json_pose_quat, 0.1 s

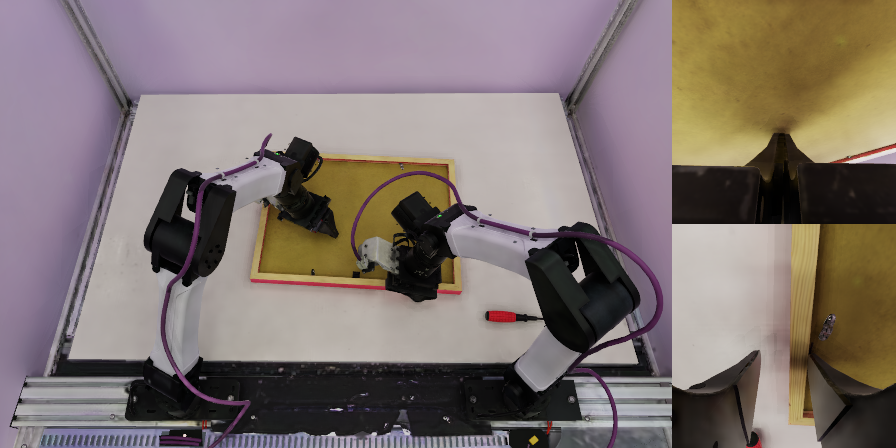R 216 -133 30, -3 28 -96, 100 -7 -5, 38. L 351 41 24, 4 -33 -94, 84 -51 21, 0. Camera -178 16 968, 50 1 -86, 0 -100 -1
{"right": {"position": [0.216, -0.133, 0.030], "rotation": [0.113, -0.725, -0.674, -0.086], "gripper": 0.038}, "left": {"position": [0.351, 0.041, 0.024], "rotation": [0.155, 0.866, 0.471, -0.062], "gripper": 0.000}}

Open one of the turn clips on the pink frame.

{"right": {"position": [0.223, -0.141, 0.060], "rotation": [0.085, -0.727, -0.675, -0.093]}, "left": {"position": [0.339, 0.055, -0.001], "rotation": [0.111, 0.870, 0.477, -0.062]}}
